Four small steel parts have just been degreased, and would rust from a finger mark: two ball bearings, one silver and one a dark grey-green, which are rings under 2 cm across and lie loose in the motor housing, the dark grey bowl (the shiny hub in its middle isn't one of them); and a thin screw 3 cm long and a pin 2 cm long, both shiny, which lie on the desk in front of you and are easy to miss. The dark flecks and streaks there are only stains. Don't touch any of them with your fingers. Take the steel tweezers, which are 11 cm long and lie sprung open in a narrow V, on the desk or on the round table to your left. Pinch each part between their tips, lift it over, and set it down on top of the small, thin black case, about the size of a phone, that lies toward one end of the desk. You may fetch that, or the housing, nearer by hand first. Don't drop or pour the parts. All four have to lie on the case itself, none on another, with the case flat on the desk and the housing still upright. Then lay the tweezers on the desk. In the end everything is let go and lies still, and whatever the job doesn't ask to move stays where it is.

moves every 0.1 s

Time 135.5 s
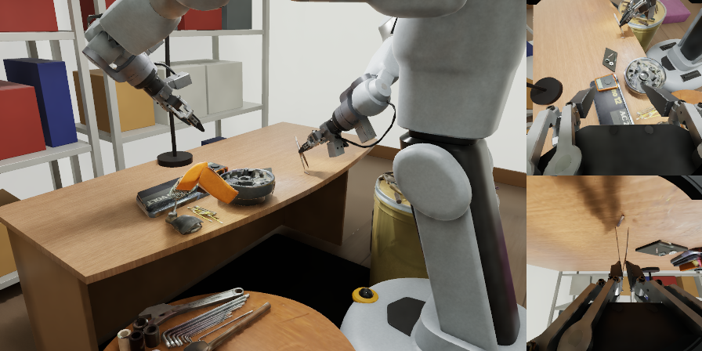C521 R527598552444565551432499427012e608506582 L457570508555574538557499418083e476484419

R508504500e514516498
R505503500
hold
hold
hold
R499502503
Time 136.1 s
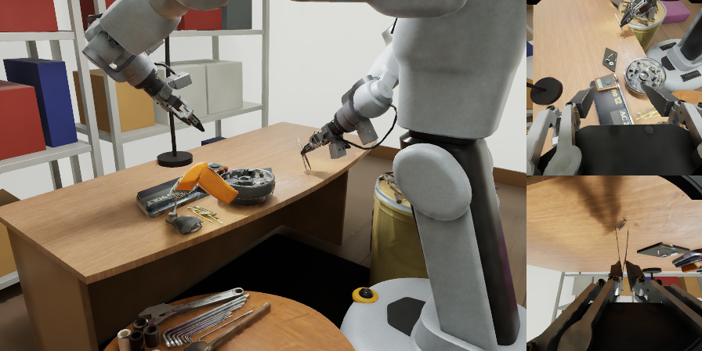C521 R529599552446566552431499428012e612510581 L457570508555574538557499418083e476484419

R497504505
R497507505
R498508503e511513497
R500507501e514515497
R501506500
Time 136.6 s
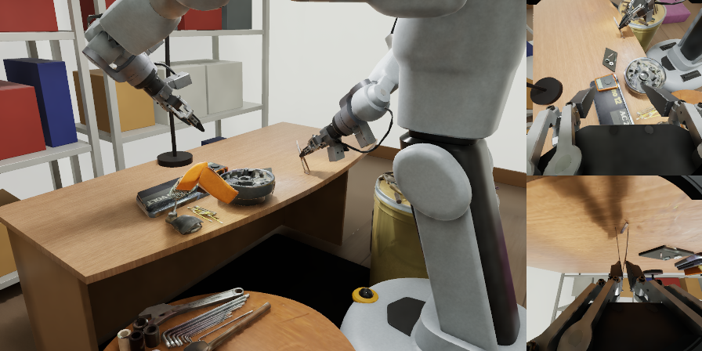C521 R528602553446566552430500428012e614513580 L457570508555574538557499418083e476484419

R499502500
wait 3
R498500499
R498500498
R498501499500500500489
R499502500500500500489e507507498
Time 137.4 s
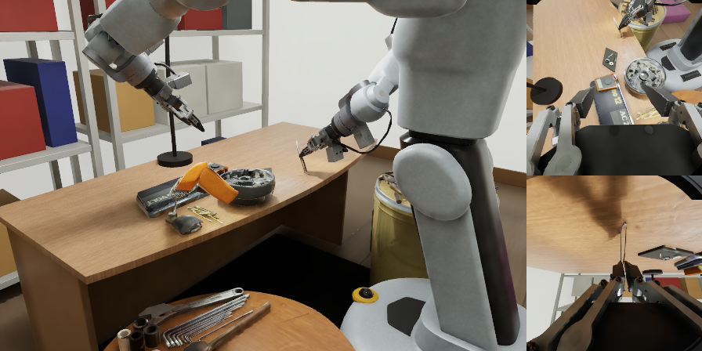C521 R527602553445566552431499428006e615514580 L457570508555574538557499418083e476484419

R500501501500500500493e510508498
R501501501
hold
hold
R501498500
R501494500e508503500
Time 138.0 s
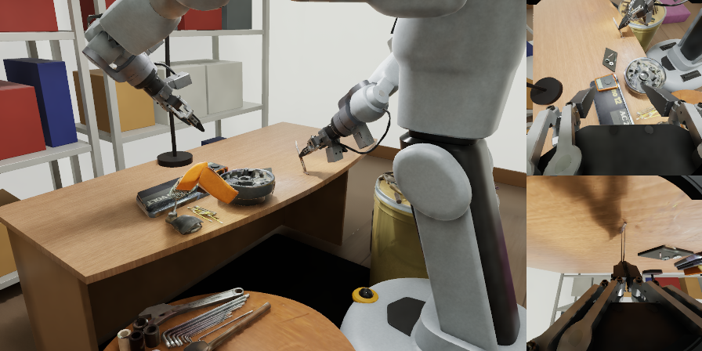C521 R527602553446566552431500428005e617516580 L457570508555574538557499418083e476484419

R501489500e509502501
R500485500
R499487499
R499490500
R500495500
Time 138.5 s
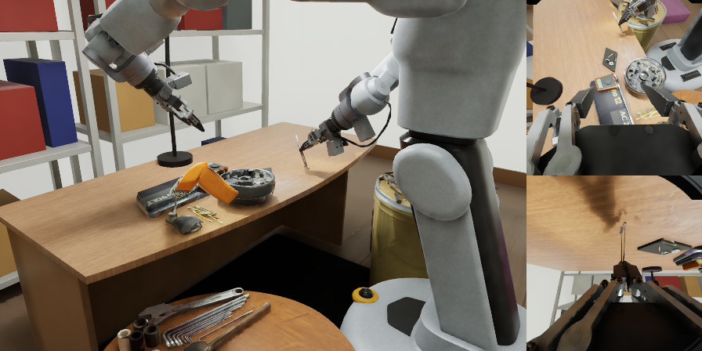C521 R527597553445566552431499428005e619516580 L457570508555574538557499418083e476484419

R500497500
hold
hold
R491498499500496500496
R483497499500491500496
R468496500500483500496
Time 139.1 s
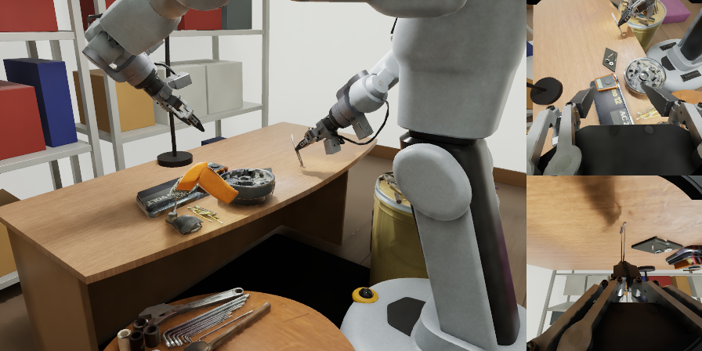C521 R522596551440566545439499421005e619513581 L457570508555574538557499418083e476484419

R458496501501476500496
R451494503501473501496
R450495504501473500496
R454501506502484500496e489494501
R458507508502494501496e479508495
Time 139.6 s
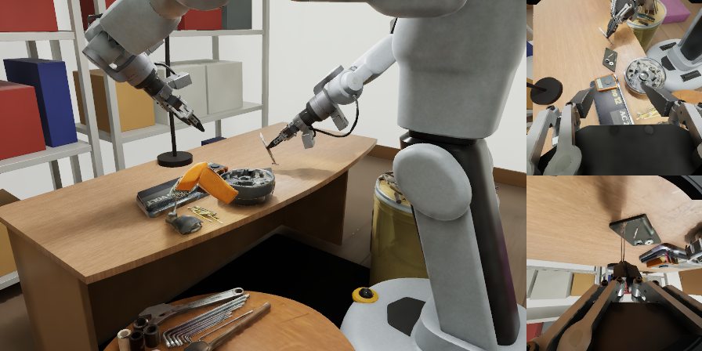C521 R499595550427566520474500404005e619504584 L457570508555574538557499418083e476484419

R471512500
R483511502
R493508502
R497505500
R499502500
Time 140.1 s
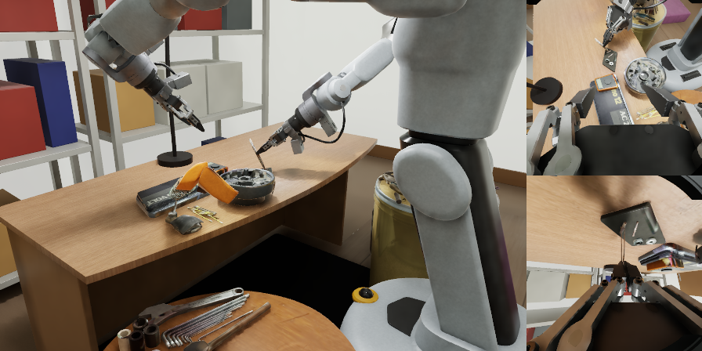C521 R493599550427566519475500403005e613508582 L457570508555574538557499418083e476484419

hold
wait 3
R500501500500500500514
R500502500500500500506
hold
hold
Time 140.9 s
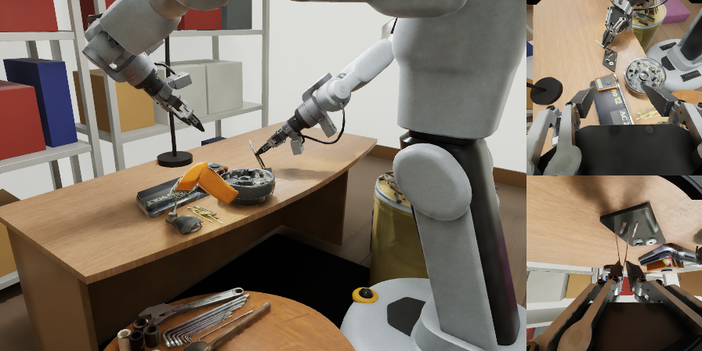C521 R492600550427565519474500403012e613508582 L457570508555574538557499418083e476484419

R500493500499501498500
R500485500498502496500
R507481504493509490500
R515484509489515484500
R523492514488517482500
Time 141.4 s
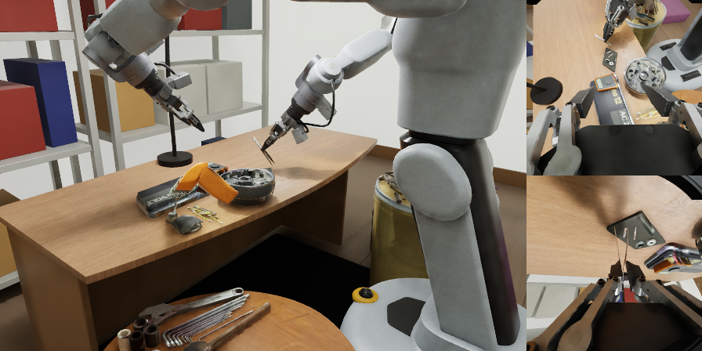C521 R499596552444581520459494409012e612504583 L457570508555574538557499418083e476484419

R528500518488517481500
R533507521488518480500
R533507524488518480500e501502500
R532508524487518479500e497503498
R531511522487519479500
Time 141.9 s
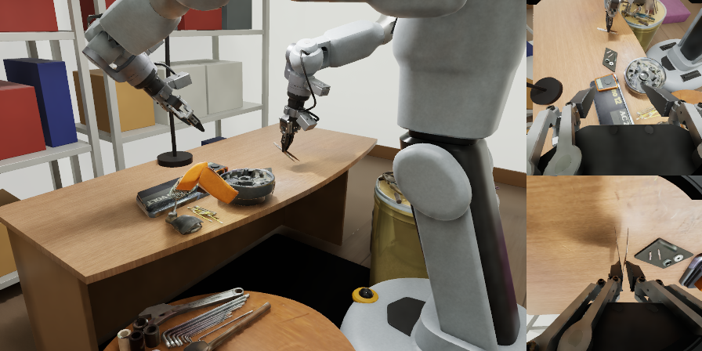C521 R517601560484598510431496428012e611503583 L457570508555574538557499418083e476484419

R518523517493512488500
R506534511498505496500
R506532502
R504521500
R500510501
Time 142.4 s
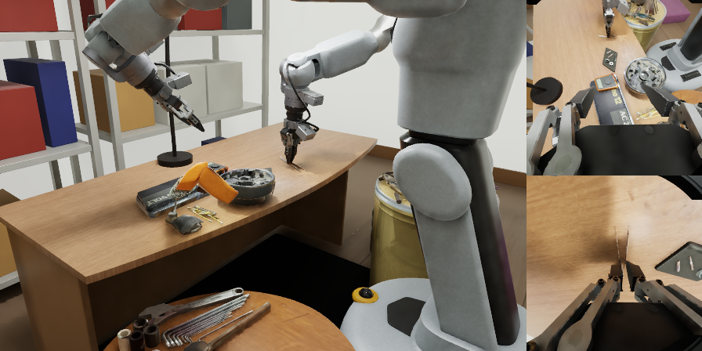C521 R520613564492599506426498433012e608507581 L457570508555574538557499418083e476484419

R500507500
R501504500
hold
hold
hold
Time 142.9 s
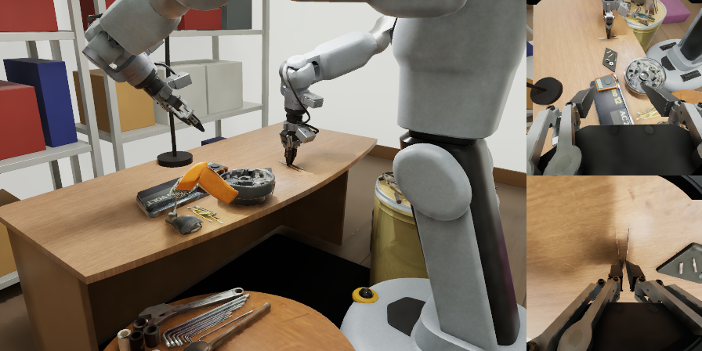C521 R520614564492600506425499433012e608508581 L457570508555574538557499418083e476484419

R501500500500500500522
R501500500500500500522
R501500500500500500517
R501500500500500500505
R501490500502500502500
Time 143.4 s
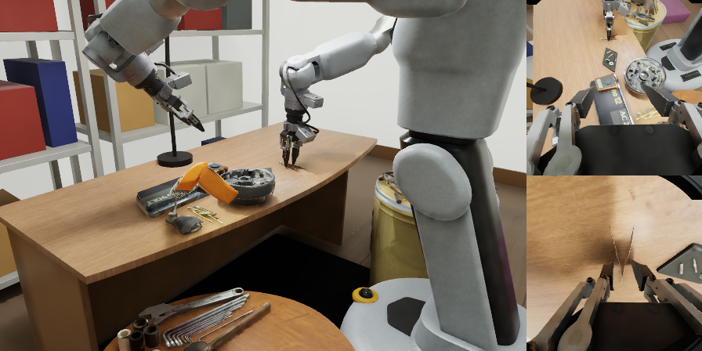C521 R521614564492599507425499433033e609507581 L457570508555574538557499418083e476484419

R500479500504500504500
R504458498507499506500
R508442495509499509500
R511441492509499509500
R514449489508498508500
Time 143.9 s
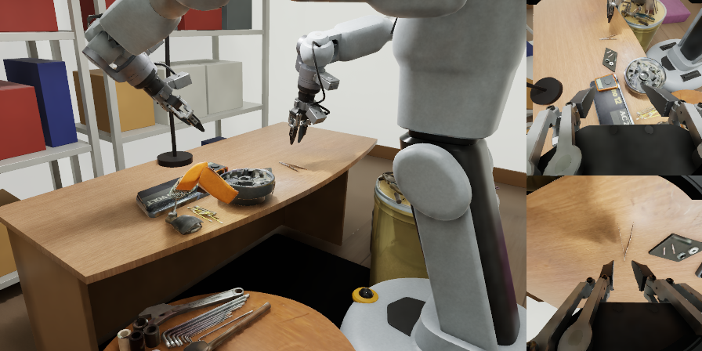C521 R525593564481596520425499434033e618500585 L457570508555574538557499418083e476484419

R511464491505498506500
R508475493503499504500e509480505
R503487497502500502500e501485503
R501495499
hold
